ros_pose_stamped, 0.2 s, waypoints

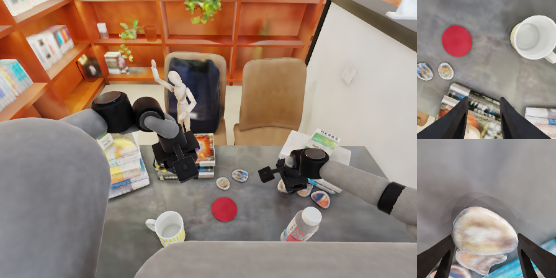R 463 -228 29, 2 -12 -99, 99 12 0, 63. L 377 122 231, -11 -17 -98, -40 91 -12, 32. Base. Camera 65 60 675, 69 0 -72, 1 -100 1
right_pose: {position: {x: 0.4631, y: -0.2280, z: 0.0291}, orientation: {x: 0.661, y: 0.748, z: -0.041, w: 0.047}}
right_gripper: {position: 0.0630}
left_pose: {position: {x: 0.3771, y: 0.1220, z: 0.2314}, orientation: {x: 0.202, y: -0.974, z: 0.075, w: 0.070}}
left_gripper: {position: 0.0325}
base: {forward: 0.0000, left: 0.0000, turn_left: 0.000}

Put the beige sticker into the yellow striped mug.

right_pose: {position: {x: 0.4585, y: -0.2044, z: 0.0504}, orientation: {x: 0.664, y: 0.747, z: -0.032, w: 0.008}}
right_gripper: {position: 0.0588}
left_pose: {position: {x: 0.3770, y: 0.1220, z: 0.2311}, orientation: {x: 0.201, y: -0.974, z: 0.075, w: 0.070}}
base: {forward: 0.0000, left: 0.0000, turn_left: -0.001}
